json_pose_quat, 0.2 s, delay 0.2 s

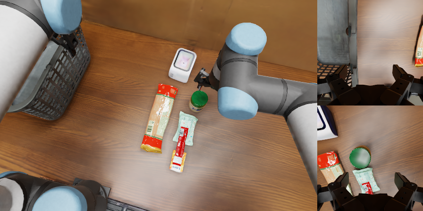R 451 -81 186, -1 0 -100, -32 -95 0, 85. L 400 395 328, -13 0 -99, 0 -100 0, 85. Camera 141 24 820, 33 9 -94, 26 -97 0
{"right": {"position": [0.451, -0.081, 0.186], "rotation": [0.001, 0.987, -0.160, -0.005], "gripper": 0.085}, "left": {"position": [0.400, 0.395, 0.328], "rotation": [0.002, 0.998, 0.001, -0.064], "gripper": 0.085}}

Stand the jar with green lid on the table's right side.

{"right": {"position": [0.472, -0.054, 0.129], "rotation": [0.001, 0.992, -0.129, -0.005]}, "left": {"position": [0.407, 0.491, 0.344], "rotation": [-0.002, 1.000, 0.004, -0.009]}}
